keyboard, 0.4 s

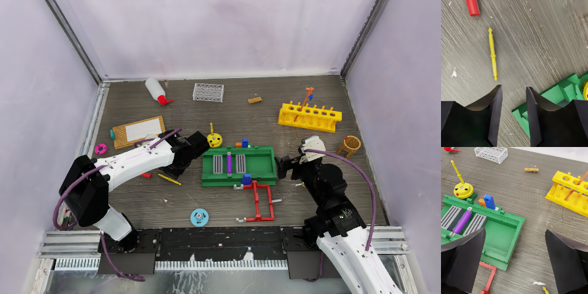R 192 748 397, -34 17 92, 94 0 35, 79. L -186 843 406, -43 81 39, 49 -16 86, 31. Camera 950, -3 87 50, 100 3 0

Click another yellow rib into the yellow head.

L> d6 f15 s7 k4 q2 j1
